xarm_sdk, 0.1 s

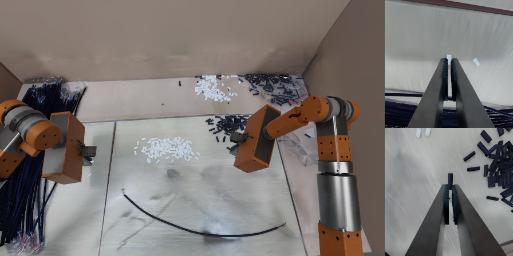R 572 -176 43, 7 24 -97, 90 -43 -4, 4. L 562 274 17, 0 0 -100, -99 -11 0, 3. Camera 379 -3 615, 43 -7 -90, -5 -100 5
right.set_servo_cartesian([571.5, -176.4, 43.4, -177.8, -14.2, 64.2])
right.set_gripper_position(39)
left.set_servo_cartesian([561.9, 273.8, 17.2, 179.9, 0.0, -83.5])
left.set_gripper_position(33)

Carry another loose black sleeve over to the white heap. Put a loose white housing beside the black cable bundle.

right.set_servo_cartesian([564.9, -166.4, 44.5, -177.8, -14.9, 67.1])
right.set_gripper_position(0)
left.set_servo_cartesian([561.5, 274.1, 15.1, 179.9, 0.0, -83.9])
left.set_gripper_position(235)
